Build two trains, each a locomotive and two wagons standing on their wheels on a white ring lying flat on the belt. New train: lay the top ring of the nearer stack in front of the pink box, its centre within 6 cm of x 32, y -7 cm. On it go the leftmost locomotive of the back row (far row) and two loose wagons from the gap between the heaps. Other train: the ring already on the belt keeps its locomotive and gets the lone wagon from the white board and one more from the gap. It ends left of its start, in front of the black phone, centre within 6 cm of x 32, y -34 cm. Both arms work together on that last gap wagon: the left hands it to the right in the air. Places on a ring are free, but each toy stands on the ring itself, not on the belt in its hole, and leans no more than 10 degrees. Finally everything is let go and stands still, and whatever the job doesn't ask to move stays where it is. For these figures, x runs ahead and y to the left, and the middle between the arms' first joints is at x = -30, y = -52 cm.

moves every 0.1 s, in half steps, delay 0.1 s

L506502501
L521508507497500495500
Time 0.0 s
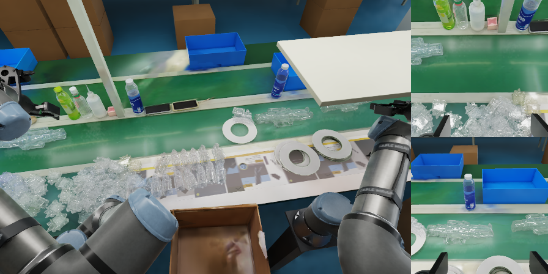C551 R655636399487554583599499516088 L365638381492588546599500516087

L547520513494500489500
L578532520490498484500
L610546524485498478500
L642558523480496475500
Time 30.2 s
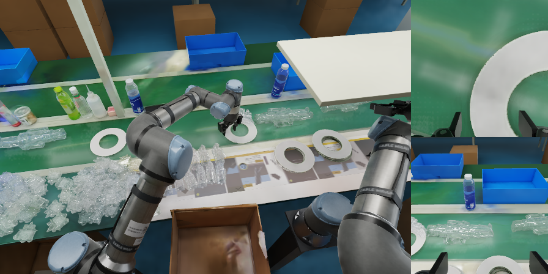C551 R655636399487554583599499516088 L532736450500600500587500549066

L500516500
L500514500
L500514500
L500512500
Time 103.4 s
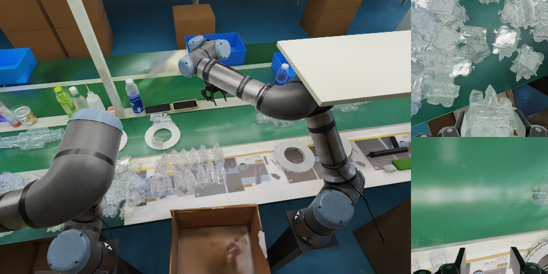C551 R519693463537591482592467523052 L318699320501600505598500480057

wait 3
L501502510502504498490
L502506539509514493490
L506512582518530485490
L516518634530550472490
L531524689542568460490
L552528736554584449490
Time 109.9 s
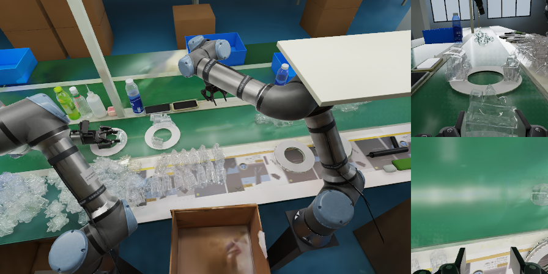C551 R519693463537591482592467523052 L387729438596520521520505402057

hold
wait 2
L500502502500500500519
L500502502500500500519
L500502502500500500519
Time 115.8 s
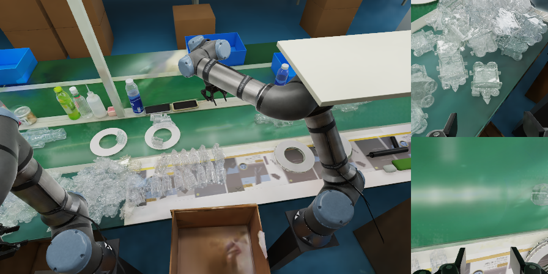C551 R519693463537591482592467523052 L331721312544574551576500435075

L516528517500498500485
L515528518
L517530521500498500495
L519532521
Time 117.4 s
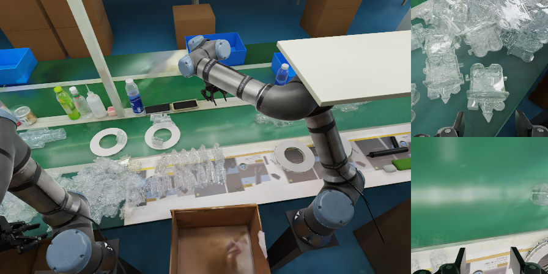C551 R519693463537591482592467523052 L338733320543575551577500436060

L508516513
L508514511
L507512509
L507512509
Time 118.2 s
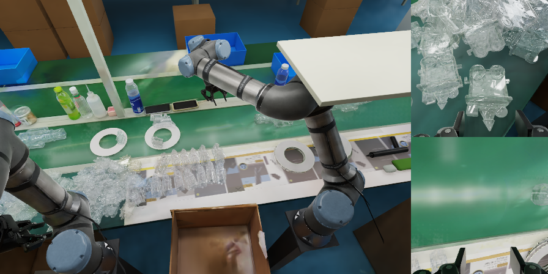C551 R519693463537591482592467523052 L340736322543575551577500436060

L505508507
L503508507
L503506507
L503506505
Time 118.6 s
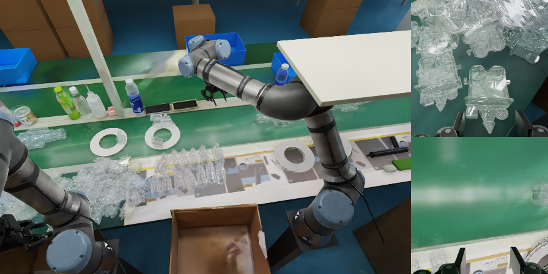C551 R519693463537591482592467523052 L340737322543575551577500436060

L503506505
L503506505
L503506505
L503506507
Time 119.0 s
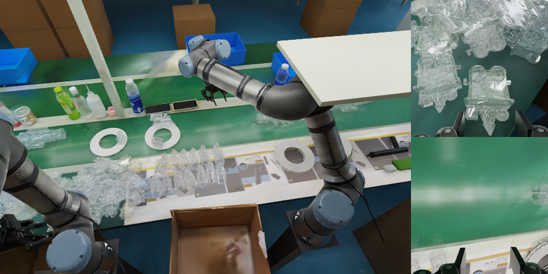C551 R519693463537591482592467523052 L341738323543575551577500436060

L503506507
L503506507
L503504505
L502504502
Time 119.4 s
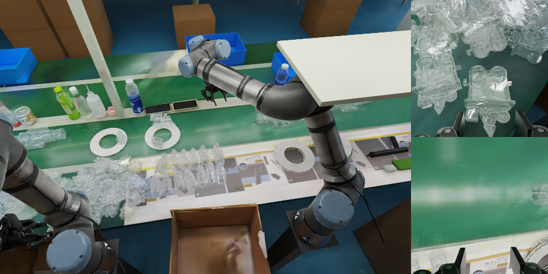C551 R519693463537591482592467523052 L341739323543575551577500436060

hold
hold
hold
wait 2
L500498502500500500460
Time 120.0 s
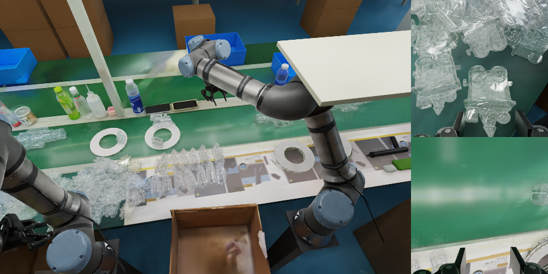C551 R519693463537591482592467523052 L341739323543575551577500436060

L500498502500498500460
L500498500500498500460
L500496500
L500496500500500500460
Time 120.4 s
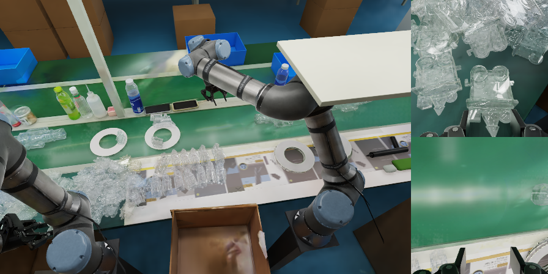C551 R519693463537591482592467523052 L341739324542575551577500436047

L500496500500500500460
L500490500500500500460
L500482500500500500460
L498462498
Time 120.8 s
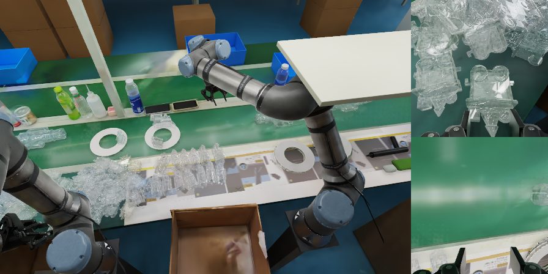C551 R519693463537591482592467523052 L342738324542574552577500437047

L498442498
L498422498
L498406498
L498416502494496497490
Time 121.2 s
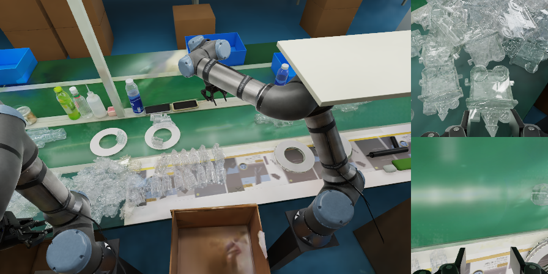C551 R519693463537591482592467523052 L342731324542574552577500437047

L499432504491490495490
L499448508482480487490
L501460510474470482490
L501468510469464477490
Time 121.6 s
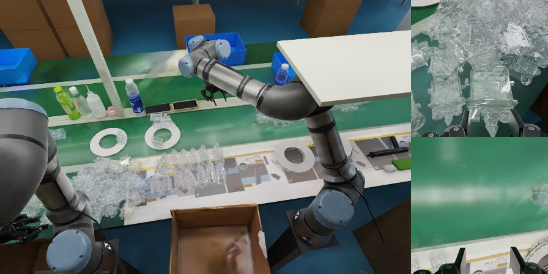C551 R519693463537591482592467523052 L342723324542575551581494441047

L501470510465458477490
L499472510461456474490
L499472510461456474490
L499472510461456474490
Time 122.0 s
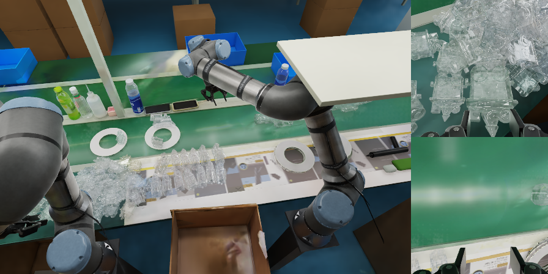C551 R519693463537591482592467523052 L342719326542578547588478458047

L499472510461456474490
L501472510461456474490
L501472510459454474490
L501472510459454474490
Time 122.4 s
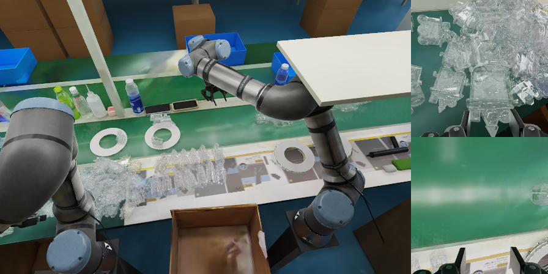C551 R519693463537591482592467523052 L342716327542580542591463480047

L501472510459454474490
L498472512461454474490
L498472512461456474490
L498472512461456474490
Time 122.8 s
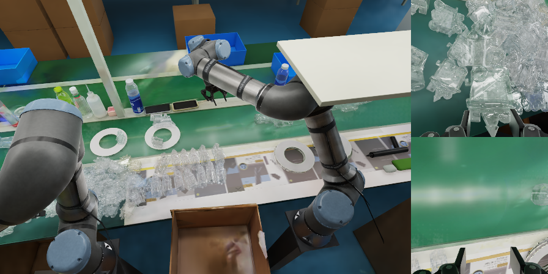C551 R519693463537591482592467523052 L342713328544582537587451504047

L501472510461456474490
L501472510462456472490
L501472510460454472490
L501472510460454472490
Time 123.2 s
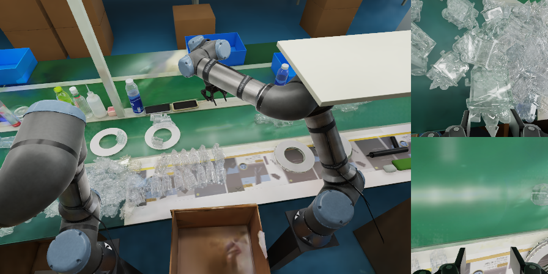C551 R519693463537591482592467523052 L342709330547582532578444528047

L500472512459454474490
L500472512459454474490
L500472512461456474490
L500472512461456474490
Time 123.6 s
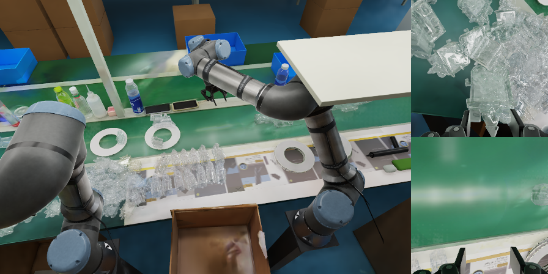C551 R519693463537591482592467523052 L343706331551582528564443552047

L501472510461456474490
L501472510462456472490
L499472510462456472490
L498472512465460477490
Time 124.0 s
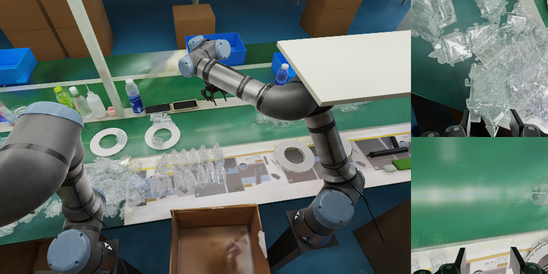C551 R519693463537591482592467523052 L343702333555580525546446571047

L498472512469466479490
L499480510478476487490
L499486506487486492490
L499492504493492495490
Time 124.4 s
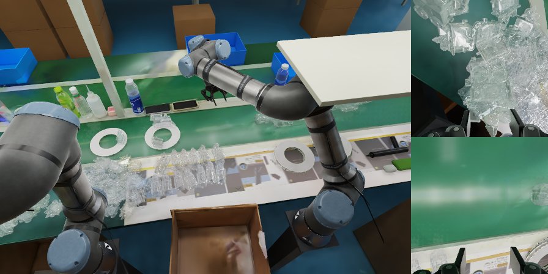C551 R519693463537591482592467523052 L343699334558578523532452582047

L498496502
hold
hold
hold
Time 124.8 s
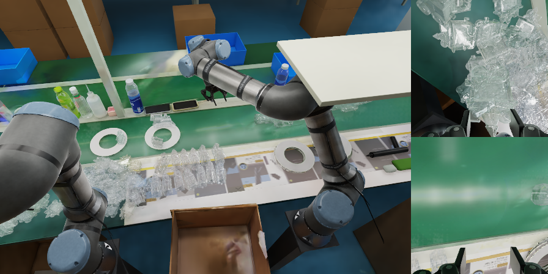C551 R519693463537591482592467523052 L343699334559578523529453583047

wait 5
L499502504
L492502513498498500490
L483504530494492499490
L472508550490486497490
L463510573488482496490
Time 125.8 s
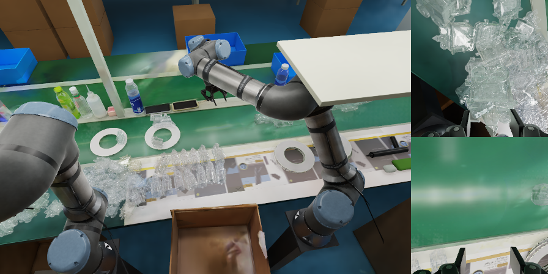C551 R519693463537591482592467523052 L342699336559578523528454584047

L455514598485476494490
L449520624481472491490
L450526648479468489490
L454532671478466487490
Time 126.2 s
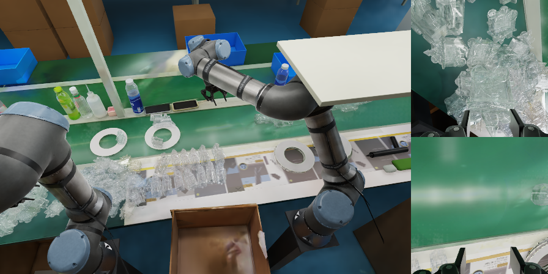C551 R519693463537591482592467523052 L336701348559578523518459590047

L463538693476464484490
L477542709474462482490
L493548723473462480490
L512552732471462477490
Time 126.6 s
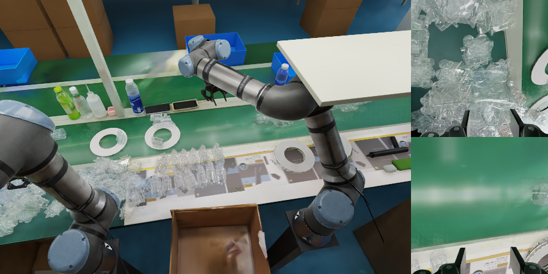C551 R519693463537591482592467523052 L332705371560576525502468595047

L530558735471462476490
L548560734472464474490
L563562726472466474490
L578562712472470474490
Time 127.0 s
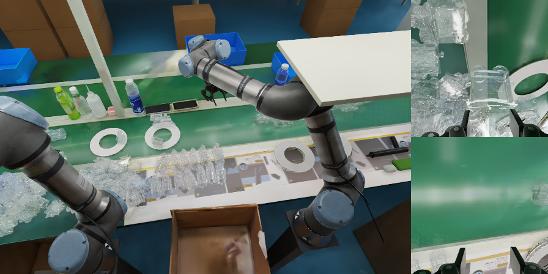C551 R519693463537591482592467523052 L335712399564573525484480597047

L584560695473472476490
L587556673475476478490
L583548646479480481490
L574540616482484483490
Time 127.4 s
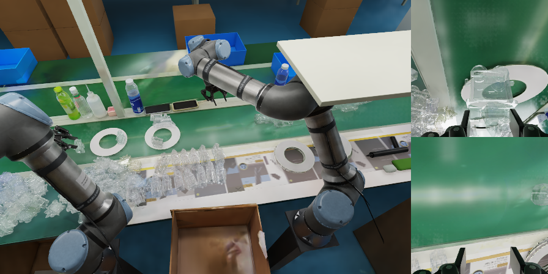C551 R519693463537591482592467523052 L345719422568569525472493596047

L556530583488490488490
L537520552491494493490
L522512530495496495490
L510506516
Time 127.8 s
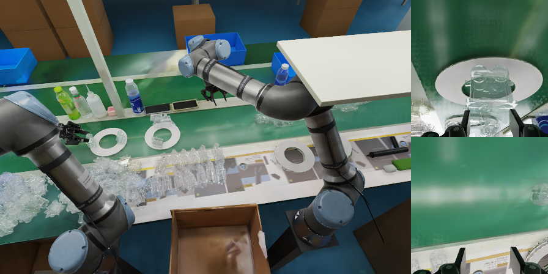C551 R519693463537591482592467523052 L351723432570567524468499595047

L505502507
L501502504
hold
hold
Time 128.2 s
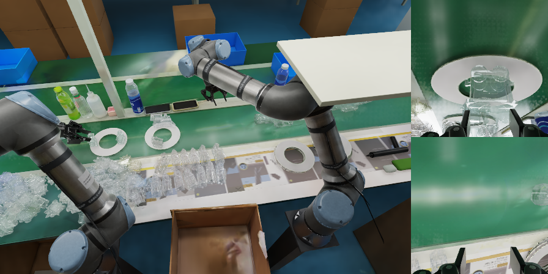C551 R519693463537591482592467523052 L352723432570567524468500595047

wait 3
L500500498
L500502498
L500504498
L500506498
L500508498
L500510498
L500510500
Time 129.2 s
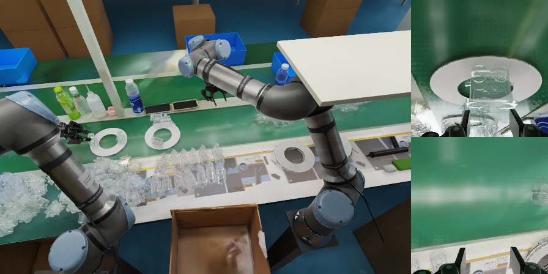C551 R519693463537591482592467523052 L352724433570567524467500595047

L500510500
L502510498
L502510498
L502510498
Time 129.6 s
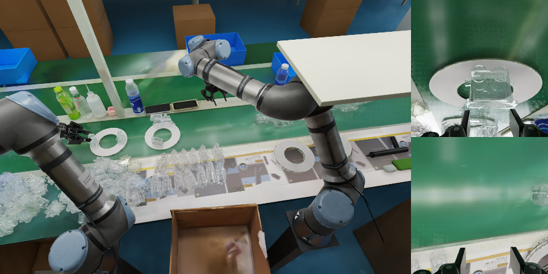C551 R519693463537591482592467523052 L351725433570567524467500595047

L502510498
L502510498
L500500500
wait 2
L500496498
L498494498
L498496498
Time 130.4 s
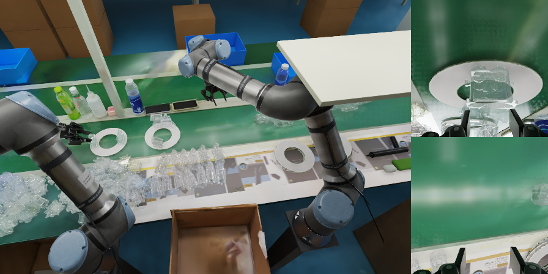C551 R519693463537591482592467523052 L351725433570567524467500595047

L498496498500500500514
L498498498500500500513
L498498498500500500513
L498498498500500500513
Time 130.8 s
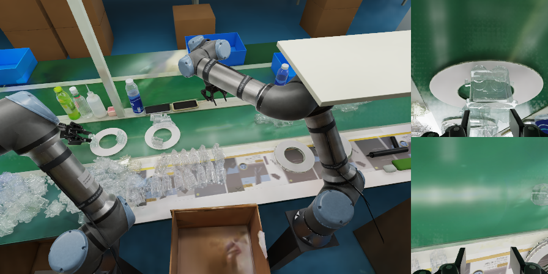C551 R519693463537591482592467523052 L351725432571567524467500595047

L500488498500500500513
L500476500
L500456500
L500438500
